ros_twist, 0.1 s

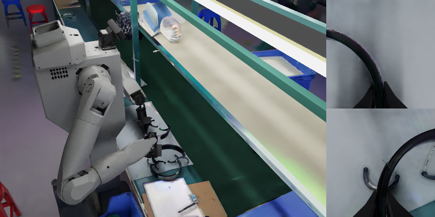R 251 -186 90, 20 48 -86, 92 -39 0, 12. L 284 42 65, -1 -47 -88, -100 -2 2, 12. Camera -184 -1433 1304, 31 77 -56, 93 -37 0

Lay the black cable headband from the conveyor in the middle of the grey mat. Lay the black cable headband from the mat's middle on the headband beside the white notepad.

right_twist: {linear: {x: 0.012, y: -0.023, z: 0.001}, angular: {x: 0.00, y: -0.04, z: -0.08}}
right_gripper: {position: 0.000}
left_twist: {linear: {x: -0.034, y: -0.008, z: 0.001}, angular: {x: 0.00, y: -0.05, z: -0.06}}
left_gripper: {position: 0.000}
